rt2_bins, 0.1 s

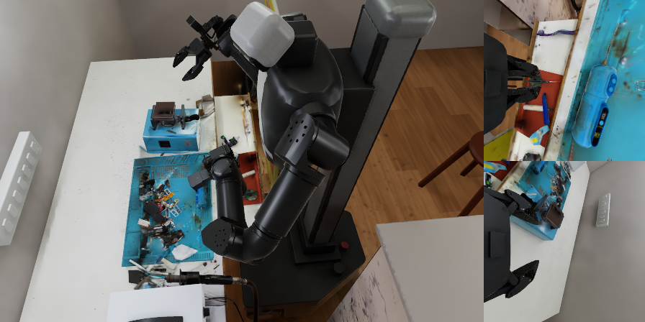R 374 -442 205, 76 32 -57, 39 -92 0, 92. L 161 8 -4, -25 -7 -96, 25 -97 0, 16. Camera 221 716 1107, -6 -61 -79, -100 9 0

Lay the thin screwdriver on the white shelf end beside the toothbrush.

0 128 128 128 128 128 128 0 129 128 126 128 128 128 211
